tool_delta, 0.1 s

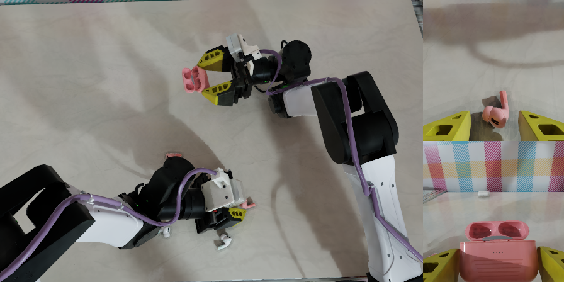R -23 695 459, -98 -5 -19, -20 2 98, 60. L 44 776 221, 86 49 16, 19 -1 -98, 37. Camera 795, -1 91 42, 100 1 0

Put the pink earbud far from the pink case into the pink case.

R500500500500500500486 L500498508502501499501
